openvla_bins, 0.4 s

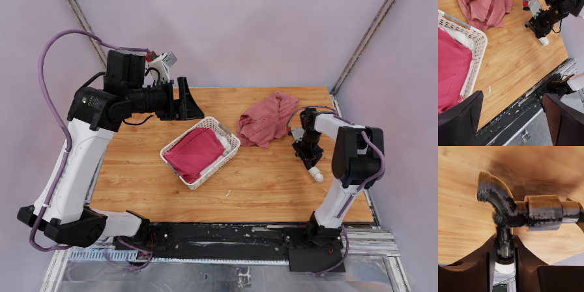R 378 80 905, 13 59 80, 91 -39 15, 19. L -77 -91 595, 69 -16 71, 72 8 -69, 70. Camera 855, -2 -51 -86

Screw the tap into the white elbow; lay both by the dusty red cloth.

128 123 130 128 128 127 0 128 128 128 128 128 128 204
